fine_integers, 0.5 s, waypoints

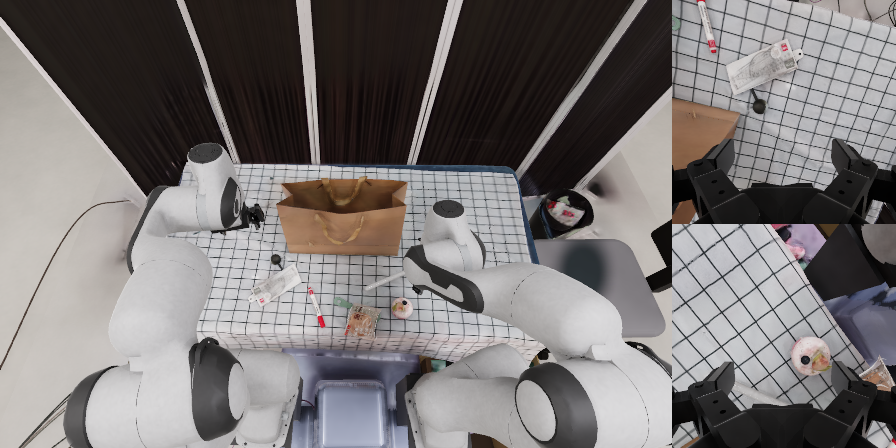R 303 -215 172, -15 -4 -99, -80 60 10, 85. L 391 330 300, 1 2 -100, -24 97 2, 85. Camera -95 27 1182, 50 3 -86, 4 -100 -1
30325,-21530,17224,13427,-26648,-478,8491,39075,32980,29977,-3724,31070,328,8485

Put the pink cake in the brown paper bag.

27841,-16533,12802,12987,-26435,-393,8500,35984,36868,25068,-3798,31054,-13,8478
